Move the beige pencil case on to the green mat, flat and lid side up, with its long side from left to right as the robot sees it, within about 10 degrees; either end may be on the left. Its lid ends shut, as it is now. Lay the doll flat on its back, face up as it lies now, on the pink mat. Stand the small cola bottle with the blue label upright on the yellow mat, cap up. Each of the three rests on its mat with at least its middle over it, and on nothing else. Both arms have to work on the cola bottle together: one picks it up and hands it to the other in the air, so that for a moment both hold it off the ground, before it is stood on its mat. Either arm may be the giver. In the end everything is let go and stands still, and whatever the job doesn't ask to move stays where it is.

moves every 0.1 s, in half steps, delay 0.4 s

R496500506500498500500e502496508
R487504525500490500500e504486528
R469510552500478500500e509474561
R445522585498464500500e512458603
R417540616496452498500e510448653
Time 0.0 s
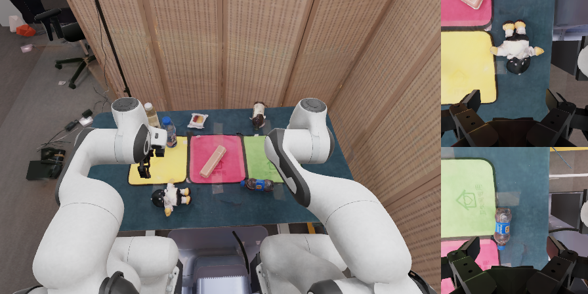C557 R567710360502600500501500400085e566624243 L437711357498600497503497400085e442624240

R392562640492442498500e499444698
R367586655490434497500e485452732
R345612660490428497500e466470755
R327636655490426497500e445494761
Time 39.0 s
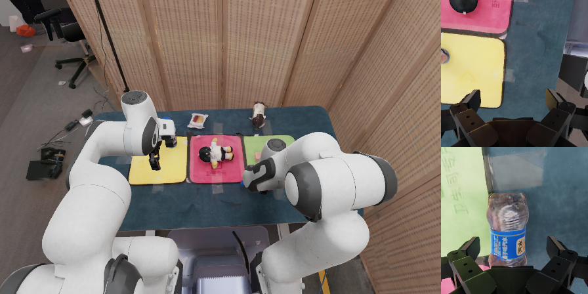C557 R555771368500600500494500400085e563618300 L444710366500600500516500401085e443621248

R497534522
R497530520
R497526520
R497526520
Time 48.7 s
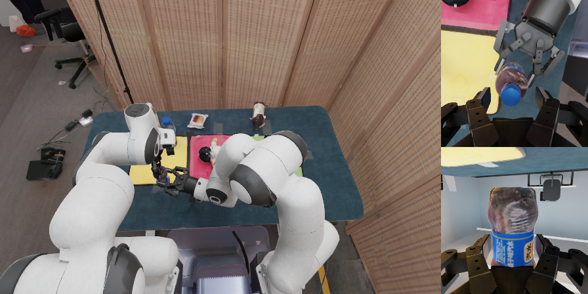C557 R440745366405500531469500405057e532633317 L443723365501600499517499401060e443619252

L484526507
L484522507
L484522507
L484520507502502502460
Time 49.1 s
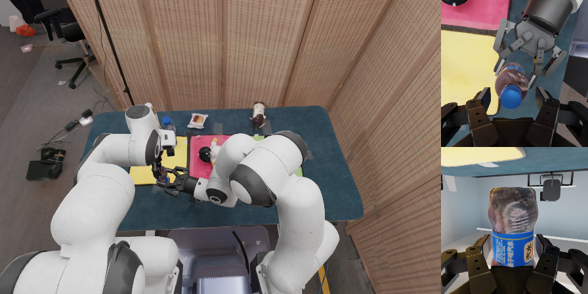C557 R440745366405500531469500405057e532633317 L443725365501600499517499401060e443619253

L484520507502502502460
L484518505500502502460
L488514505500502502460
L492508504500502502471
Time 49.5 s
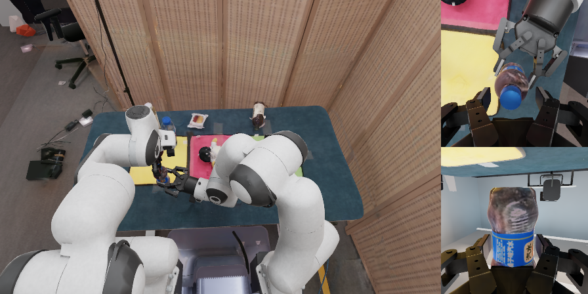C557 R441745366405500531469500405057e532633317 L443725365501600499517499401058e443619253

R498498502 L492504504500500502472
R498496502 L492502504500500502472
R498496502 L492502504500500502472
R498496502 L492502504
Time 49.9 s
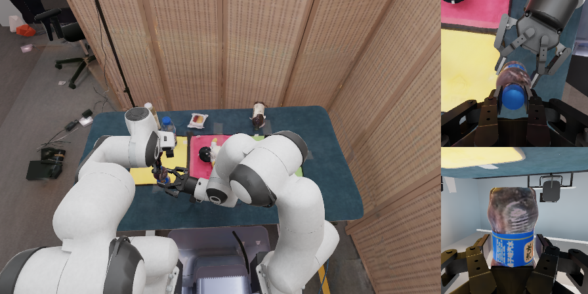C557 R441746365405501530470500405057e532633317 L442727365501600500516500401028e443619254

R498496502 L492502504
R498496502 L492502504
R498496502 L492502504
R498496502 L492502504
R498496502 L492502504
R498496502 L492502504
R498496502 L492502504
R498496500 L492502504
R498496500 L492502502
R498496500 L492502502
R498496500 L492504502
R498496500502500500528 L492504502
R498496500502500500528 L492504502
R498496500502500500528 L492504502
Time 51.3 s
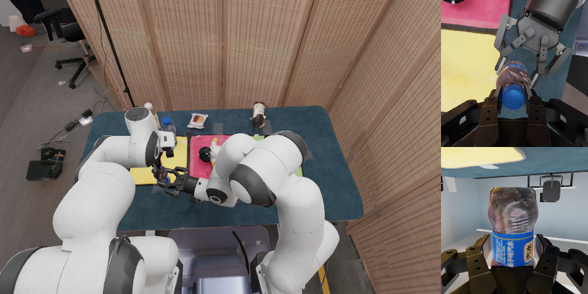C557 R441746366405501530470500405057e532633317 L442727366501600500516500401028e443619254

R500506498500500496521 L492502502
R506524496499500490508 L498494504
R508528494497500488500 L502486504
R506526494497500490500 L504484504
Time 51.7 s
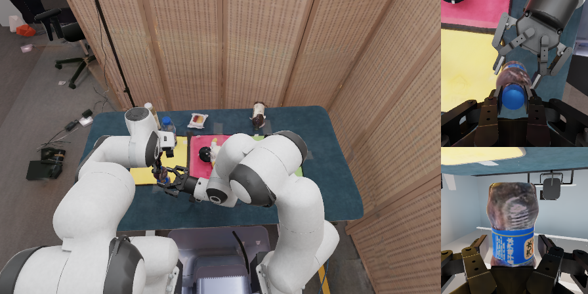C557 R440744366405497530470500405070e532633317 L442728365501600500516499401028e443618255

R504518494498500494500 L506484504
R502510496 L506484502
R500506496 L504488498
R500504496 L504492494
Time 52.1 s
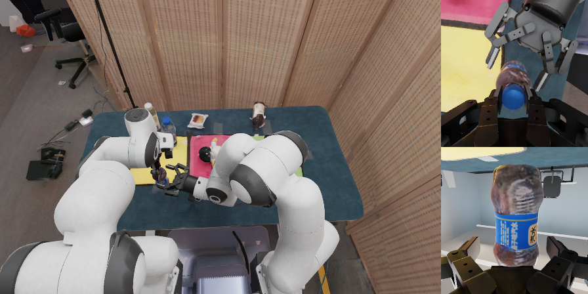C557 R440744366405498530470500405085e532633317 L440730365500600499516499401028e443618257

R500504496 L504494492
R527498487 L505496490
R551494481 L504498492
R575488476 L505504518
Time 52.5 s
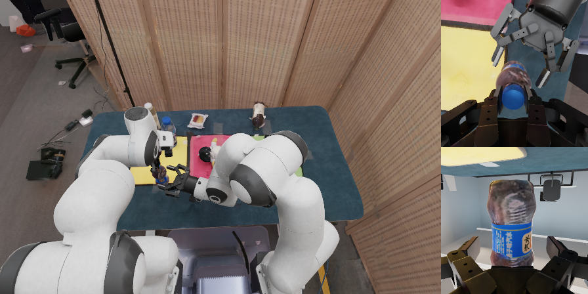C557 R440745366405500531469500405085e532633317 L440728367500600500516500401028e443618256

R592476473 L504510542
R593470477 L502516570
R587466479 L501522596
R561468485 L502530612
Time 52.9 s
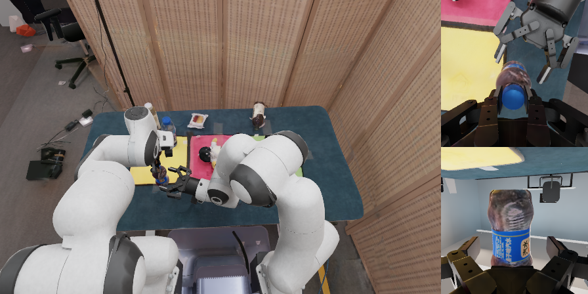C557 R443747364405501530470500405085e533633317 L441727366500600500516500401028e443618256

R535472492 L501538620
R516476497506500504500 L501548622
R506480500506498504500 L499554620
R506484500506498502500 L498570602
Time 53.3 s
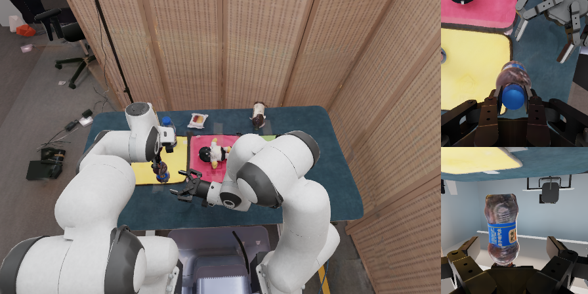C557 R454747361405502530470499405085e537630315 L441726370500600501515501401028e443618259

R506484502 L499582586
R508486504 L499582560
R508488504 L498578538
R506494500 L497564526
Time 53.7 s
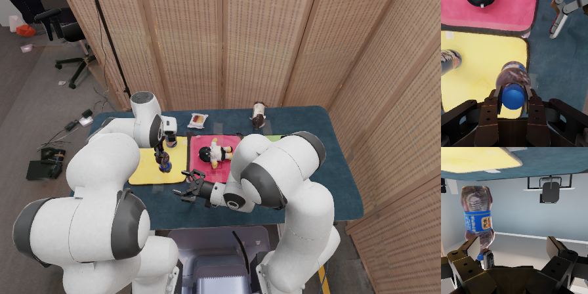C557 R457745360405502530470499405085e539628314 L442730386500600501514501401028e442616277

R502498498 L497554520
L497542516
L497538516
L495534514
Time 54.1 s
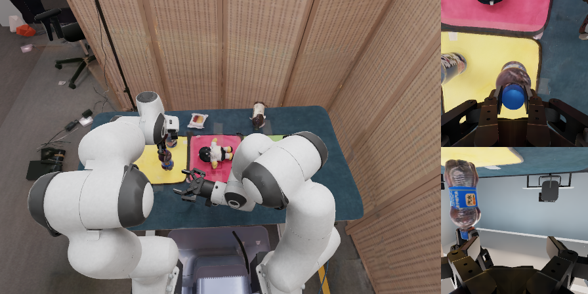C557 R458743360405500530470501405085e540628314 L442739393500600499514499401028e441617290

L495532512
L495530512
L495528512
L495526510
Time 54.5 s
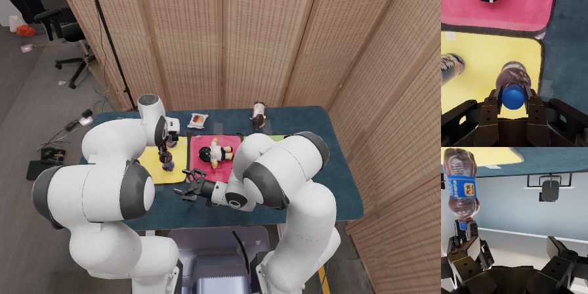C557 R459743360405500530470501405085e541628313 L442742394500600499514499401028e441617293

L495526510
L495526510502494500540
L496524508500496500540
L496518506500498500540
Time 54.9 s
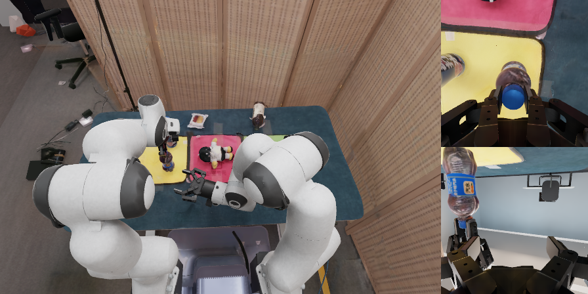C557 R459743360405500530470501405085e541628313 L442743394500600499513499401028e441617294

L496510502500498500540
L496504502500498500537
L496502500500500500526
L498502500498500500515
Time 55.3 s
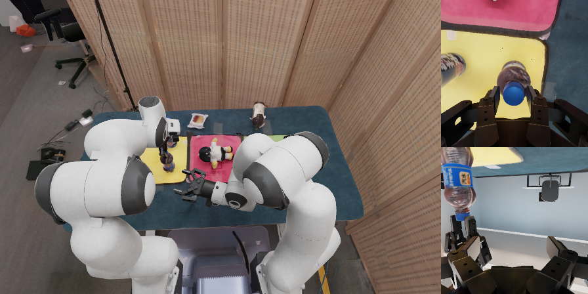C557 R458743360405500530470501405085e541628313 L442745395500600500515500401042e441618295

hold
hold
hold
hold
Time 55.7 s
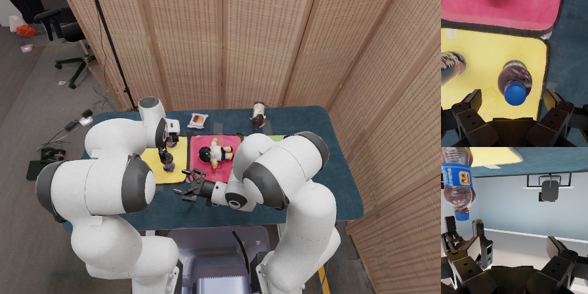C557 R458743360405500530470501405085e541628313 L441746395500600500516500401082e441618296

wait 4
L500478496
L500458496
L500444498
L500436496
L500438492
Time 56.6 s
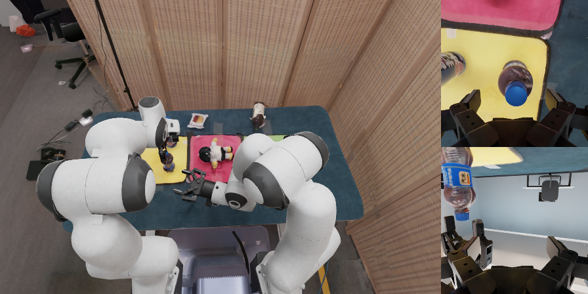C557 R458743360405500530470501405085e541628313 L441747396500600499516500401085e441618297

L501454488
L501462486
L501468486
L501470486
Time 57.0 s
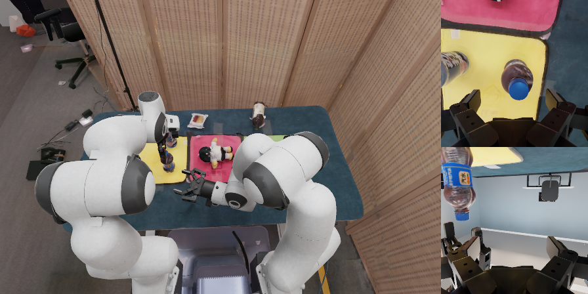C557 R458743360405500530470501405085e541628313 L441742397500600498516498401085e441618296

L503468488
L503466488
L503466488
L503470488
